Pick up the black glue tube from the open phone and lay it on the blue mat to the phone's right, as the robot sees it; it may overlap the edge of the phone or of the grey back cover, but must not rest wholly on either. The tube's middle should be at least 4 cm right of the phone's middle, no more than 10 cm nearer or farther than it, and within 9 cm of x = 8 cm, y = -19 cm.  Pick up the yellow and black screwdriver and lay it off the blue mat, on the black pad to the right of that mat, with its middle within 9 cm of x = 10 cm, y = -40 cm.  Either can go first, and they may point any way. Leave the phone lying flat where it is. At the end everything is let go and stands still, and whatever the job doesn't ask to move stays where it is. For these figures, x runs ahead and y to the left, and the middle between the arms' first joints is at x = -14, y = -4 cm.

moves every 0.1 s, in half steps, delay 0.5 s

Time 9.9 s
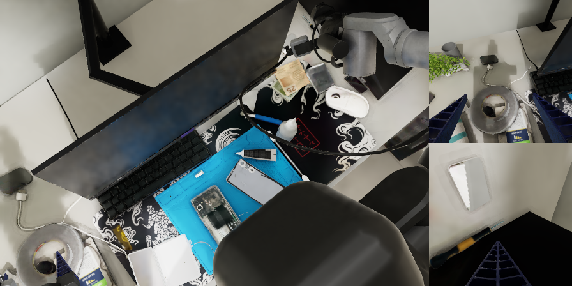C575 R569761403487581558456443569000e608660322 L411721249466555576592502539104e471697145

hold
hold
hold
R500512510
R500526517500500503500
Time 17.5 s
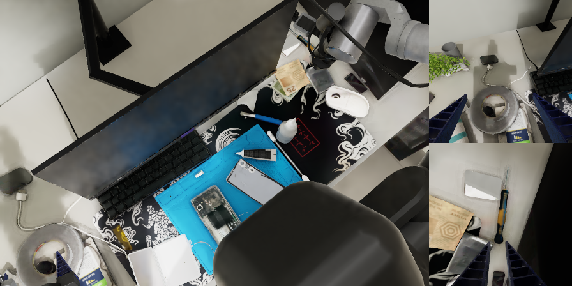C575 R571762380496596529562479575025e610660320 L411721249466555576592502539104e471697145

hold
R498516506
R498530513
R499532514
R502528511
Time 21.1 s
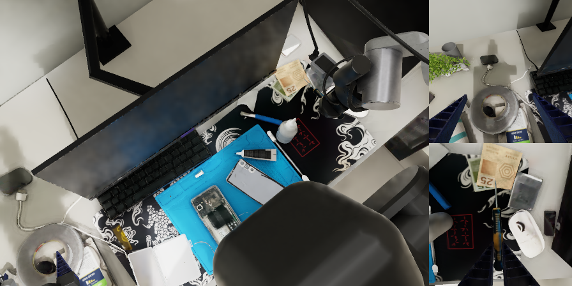C575 R572755338489598518577497564014e619637313 L411721249466555576592502539104e471697145

R494506511
R494502508
R494502508
R494500508
R494500508
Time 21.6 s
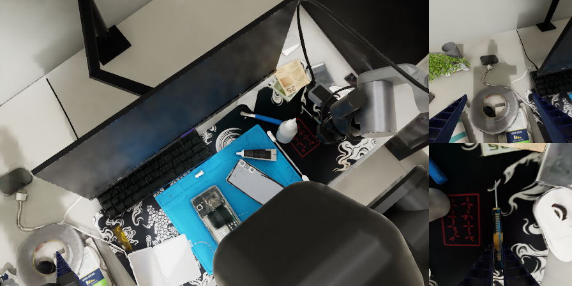C575 R573769329488598514576500565014e622649312 L411721249466555576592502539104e471697145

R494500508
R495500506
R494500508
R494500508
R495500506
R495500506
R494500508
R495500506
R495500506502500501516
R495500506502500501516
R495500506502500501512
R495500506
R495498504
R495498504
R496498502
R500478500
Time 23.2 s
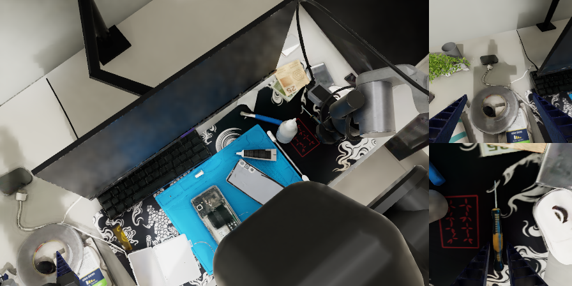C575 R573769329488598514576500565028e622650311 L411721249466555576592502539104e471697145

R501456498
R504430495500500500510
R503414492500500500511
R504428495500500500513
R504446495500500500508
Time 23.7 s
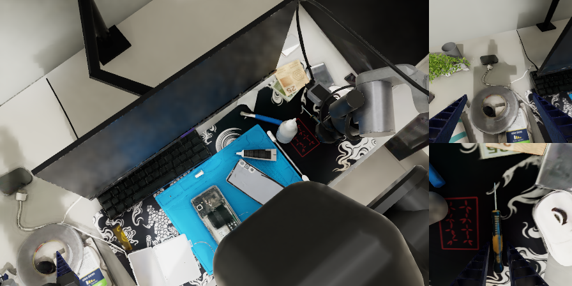C575 R573769329488598515576500565028e622648311 L411721249466555576592502539104e471697145

R502472497
R501492498
hold
hold
hold
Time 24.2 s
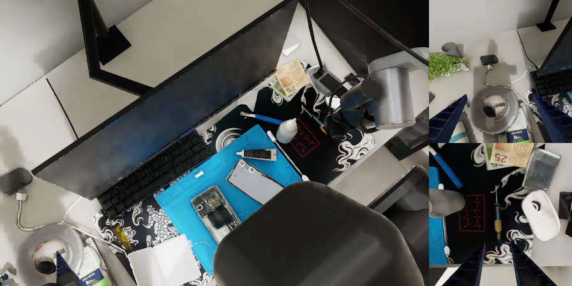C575 R574752328487598515577500564043e618629311 L411721249466555576592502539104e471697145

hold
hold
hold
hold
hold
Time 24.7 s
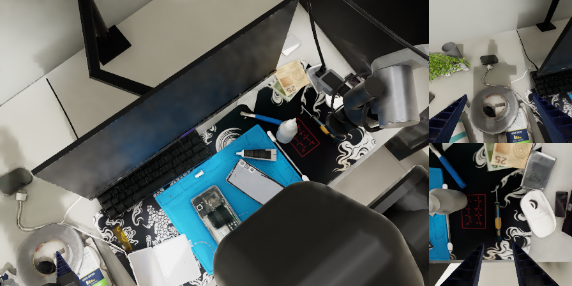C575 R574749328487598515577500564045e617625310 L411721249466555576592502539104e471697145

hold
hold
hold
hold
hold
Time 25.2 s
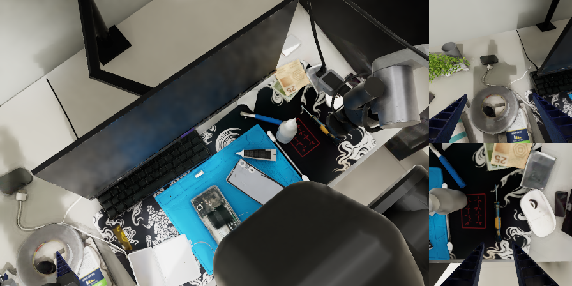C575 R574749328487598515577500564045e617625310 L411721249466555576592502539104e471697145

done
